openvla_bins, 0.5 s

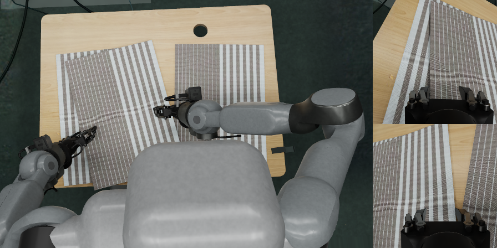R -76 -51 1514, -44 -11 89, 89 -14 43, 61. L -319 21 1497, 24 -37 90, 88 -29 -36, 60. Camera 1502, 0 -20 -98

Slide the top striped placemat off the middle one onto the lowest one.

101 148 124 120 131 142 171 97 130 128 128 132 145 170
